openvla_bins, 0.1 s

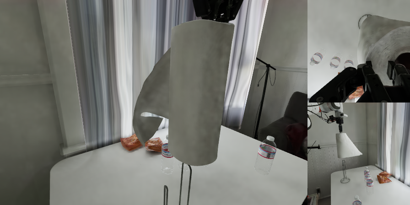R 128 -142 315, -1 95 30, -87 14 -48, 26. Camera 547, 2 -95 -30

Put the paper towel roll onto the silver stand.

128 135 130 128 128 128 0
